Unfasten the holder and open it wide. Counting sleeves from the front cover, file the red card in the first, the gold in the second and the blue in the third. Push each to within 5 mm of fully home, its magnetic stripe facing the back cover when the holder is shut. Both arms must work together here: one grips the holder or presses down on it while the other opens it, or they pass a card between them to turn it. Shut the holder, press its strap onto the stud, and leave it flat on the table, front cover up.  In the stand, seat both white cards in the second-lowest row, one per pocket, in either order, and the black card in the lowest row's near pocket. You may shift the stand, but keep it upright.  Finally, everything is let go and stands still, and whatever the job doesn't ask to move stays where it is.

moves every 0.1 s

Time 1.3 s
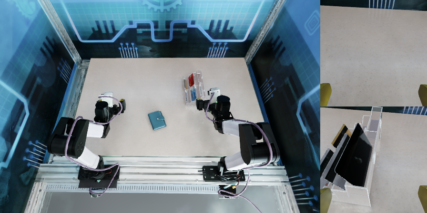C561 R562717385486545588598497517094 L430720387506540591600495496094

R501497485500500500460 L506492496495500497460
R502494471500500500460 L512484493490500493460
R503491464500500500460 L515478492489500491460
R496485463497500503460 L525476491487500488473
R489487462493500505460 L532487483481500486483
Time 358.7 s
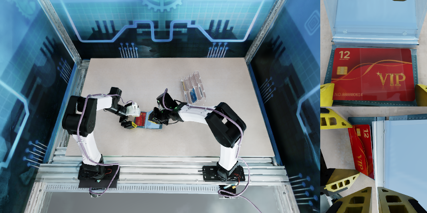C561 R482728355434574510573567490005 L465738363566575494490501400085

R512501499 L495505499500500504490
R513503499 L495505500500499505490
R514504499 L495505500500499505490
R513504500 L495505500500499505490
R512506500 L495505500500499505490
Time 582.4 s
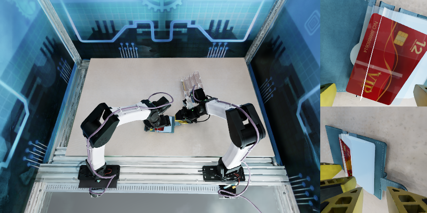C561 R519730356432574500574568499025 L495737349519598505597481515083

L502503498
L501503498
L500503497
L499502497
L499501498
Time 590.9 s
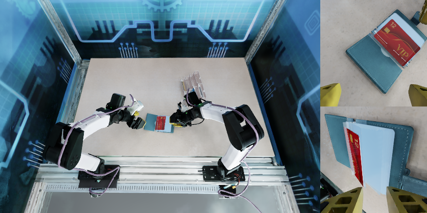C561 R511731351433574498574567493025 L472723358565572523553477418073

R481498509505508500500 L499491499519523490500
R485498512506507500500 L499495498517522490500
R488499513506505500500 L498498497515521491500
R489500512506504500500 L496499498514519491500
R492501511505503500500 L500497497511515493500
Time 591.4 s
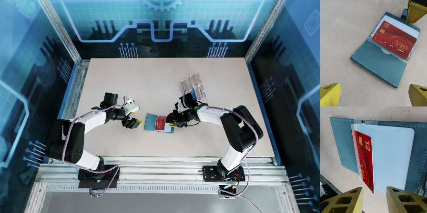C561 R506731352433574502573567490025 L469723359575564519534487407073

R492502511505502500500 L501495497511515493500
R491503510505502500500 L500494497511515492500
R490504510504501500500 L496494500511514492500
R489505510504501499500 L496493500510514492500
R492506510504501499500 L500492498508512493500
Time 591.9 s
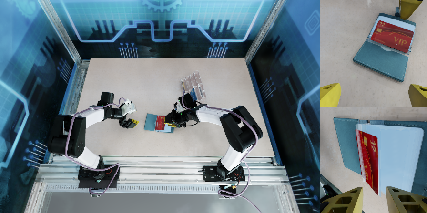C561 R505730352432574503573568490025 L467723360579559515521496402073

R493506511504501499500 L502493496505509494500
R494505512504501499500 L504494494503506495500
R494505511504501499500 L503495495501504495500
R494505511504501499500 L503495496501503495500
R494505511504501500500 L503495496500503495500
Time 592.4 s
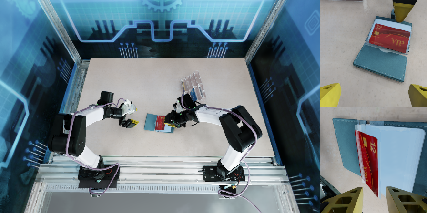C561 R504731352433574504574567490025 L467722360582556513516500401073

R494503510504501500500 L502496497500502496500
R495499509503501501500 L501498497
R496497507503501501500 L500499498
R497497505
R499499502
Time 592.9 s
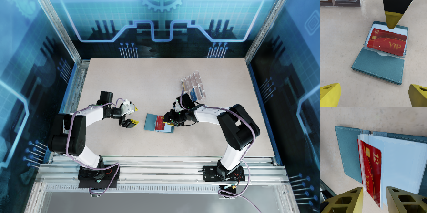C561 R503732354433574507573568492025 L468721360584554512514500401073

L500502499
L500502499
L500502499
L500502499
L500502499
L500502499
L500502499
L499502499
L499502498
L500502499
L500502499
hold
L499502499
L499502499
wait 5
R500502499
R500504500
R500505500
R500506501
R497503501
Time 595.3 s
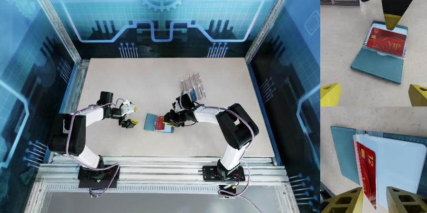C561 R503733354433574506574567491025 L468721359584554512514499401073

R494502502
R492501502
R490501503
R490499503
R491497503
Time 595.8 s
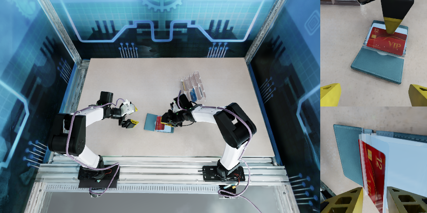C561 R500733354433574505573567492025 L468721359583554512515499401073

R491493504
R491490505
R491488504
R493488502
R497492500
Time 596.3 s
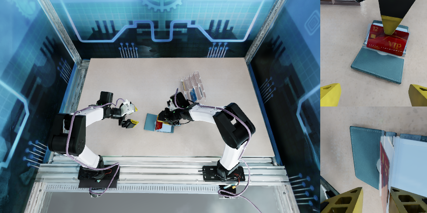C561 R495730355432573506572569493025 L468721359583554512515499401073

R500495500
R503498500
R503498500
R502497500
R502497501
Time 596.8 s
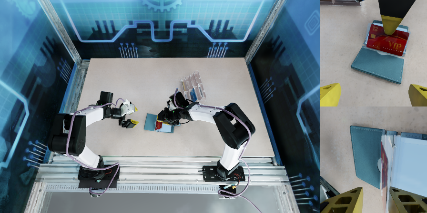C561 R496730355433574506573568492025 L468721359583554512515499401073

R502497501
R501496501
R500496501
R500495501
R500495501
R499495501
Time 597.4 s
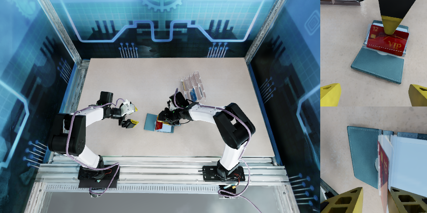C561 R496730355433574506574567491025 L468721359583554512515499401073

R499496501
R500497500
R500499500
hold
hold
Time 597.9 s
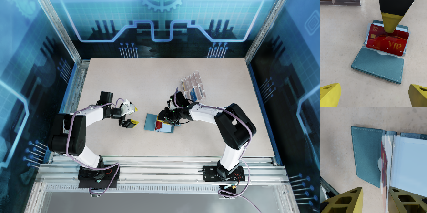C561 R496729355433574507573567492025 L468721359583554512515499401073

hold
R496497500500500500521 L500500500500500500521
R493493501500500500521 L501500500500500500521
R490490501500500500512 L500500500500500500512
R489488501
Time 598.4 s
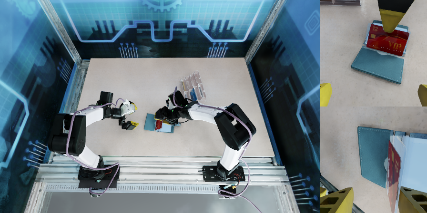C561 R494726356432573507573568492046 L468721359583554512515499401093

R487490501
R486491500
R480494501
R477498501
R483504501498501498500
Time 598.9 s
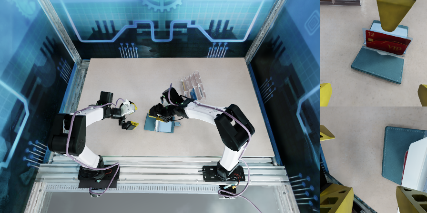C561 R485719357430571509571570495046 L468721359583554512515499401093

R487514501496501497500
R490522501495501495500
R488524501495501495500
R486522500496501496500
R490519500497501497500
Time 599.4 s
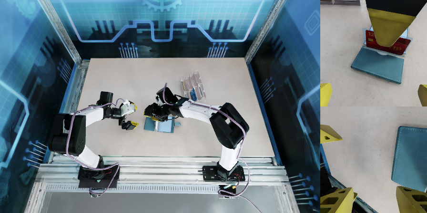C561 R480720357431572508572569494046 L468721359583554512515499401093

R492519501497501497500
R492519503498501497500
R490519503498501497500
R490520502498500497500
R490520502
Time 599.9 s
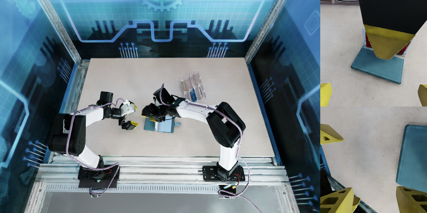C561 R477720357431572507572569493046 L468721359583554512515499401093

R493520502
R496520502
R498519502
R499519502
R499519501
R499519501
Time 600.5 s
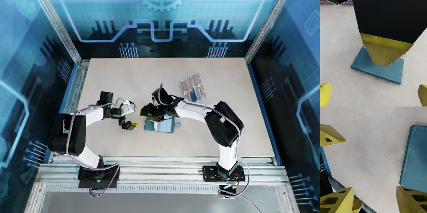C561 R475721357431572507572569493046 L468721359583554512515499401093

R500518501
R504518500498501497500
R507516499498501496500
R509516497498501495500
R510515496497501495500
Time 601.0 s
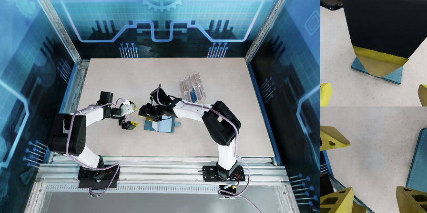C561 R473721358429570507570571495046 L468721359583554512515499401093

R510515496497501495500
R508503496497501495500
R506491496497501495500
R506491496497501495500
R506492498498501496500
R503492498
R502492498
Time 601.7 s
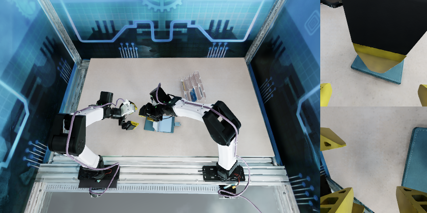C561 R474721358433574507573568492046 L468721359583554512515499401093

R510490497
R518489497
R526488495
R532487493
R534490493
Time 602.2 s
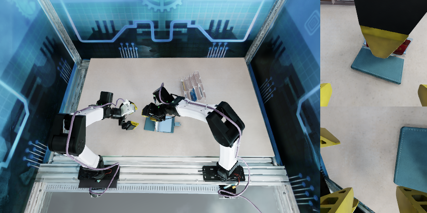C561 R479721358434575507574566491046 L468721359583554512515499401093

R530493494
R523493493500498502500
R515491493501497503500
R510486494502497505500
R508481496503497507500
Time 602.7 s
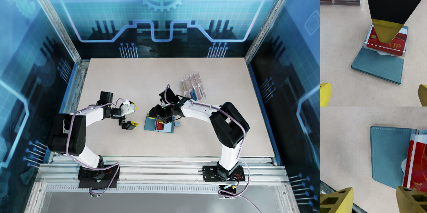C561 R487725356438578506577562489046 L468721359583554512515499401093

R508481496503497507500
R508481498503497507500
R507481498503497507500
R507481497503497507500
R505481497503497507500
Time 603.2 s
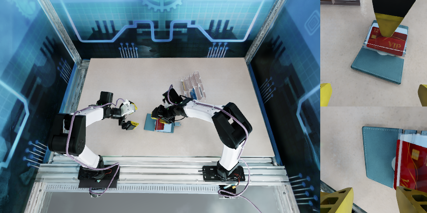C561 R491725356438578506577562488046 L468721359583554512515499401093

R502480497503497507500
R500480498504497507500
R499480497503497507500
R499480497503497507500
R499480498503498507500
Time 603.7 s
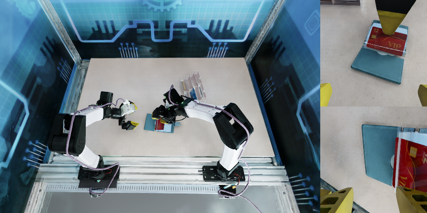C561 R491724355437577505576564489046 L468721359583554512515499401093

R499482499503498506500
R498488501503499504500
R498495501502499502500
hold
hold
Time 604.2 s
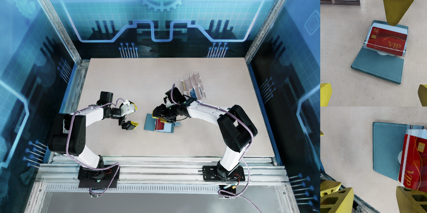C561 R491720355433574506574567492046 L468721359583554512515499401093

hold
hold
hold
hold
hold
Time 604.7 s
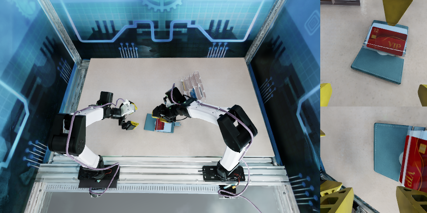C561 R491720355433574506574567492046 L468721359583554512515499401093

R508503498506506499478 L496500500
R516506496511512499478 L491500501
R523507496516518498488 L486499501
R520503503520521499500 L485498501
R514502508523522500500 L487496501
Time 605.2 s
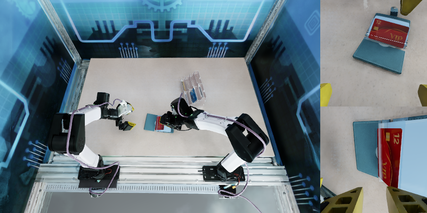C561 R500725350437575523575566491025 L462723359582556513518497402093

R512504512523523500500 L489493503503503499500
R508500514519519501500 L494490504504503498500
R504498517517518502500 L498489504504503497500
R501496518516517503500 L502489503503503497500
R500498515515515503500 L503489504503503497500
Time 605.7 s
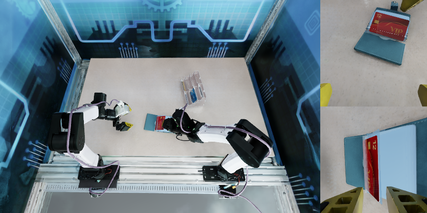C561 R503729349445569546575566491025 L459724359581557513517497402093

R501501512513514502500 L504489505503503497500
R501502511510513501500 L504489506503503497500
R500505510507510500500 L503491504503502497500
R499507508504508500500 L502495501501501498500
R499508507503506500500 L501498499
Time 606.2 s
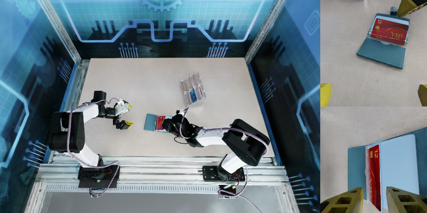C561 R503729351448563557573568492025 L460722360583554512515499401093

R499510504501505499500
R499509503501504499500
R500508502501504499500
R500506502501503499500
R501506501500503499500
